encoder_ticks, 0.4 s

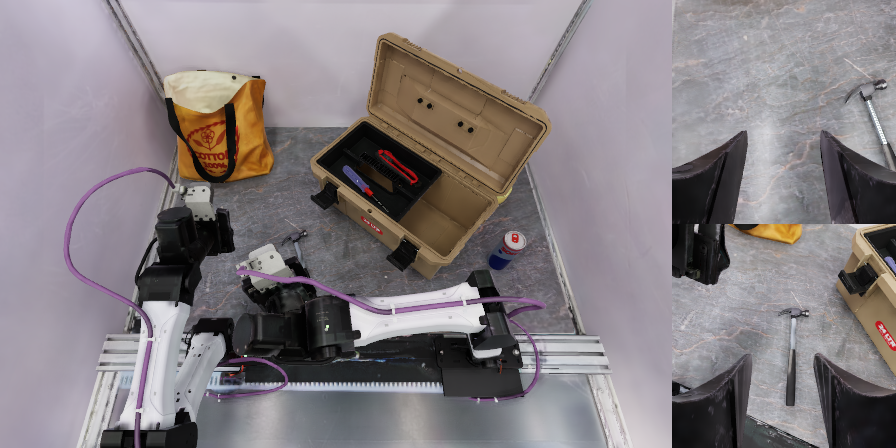R joints 96 107 105 -46 69 37, 98 141 289, 89 36 -28, 41 -90 14, 51. L joints 1 37 45 -41 0 1, 229 310 213, 84 2 -55, 2 -100 0, 56. Camera -166 9 954, 49 3 -87, 1 -100 -3
3136,3270,3245,1529,2828,2467,51,2064,2464,2554,1581,2051,2054,56

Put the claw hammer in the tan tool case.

3126,3246,3042,1776,2859,2449,52,2064,2464,2554,1581,2051,2054,56
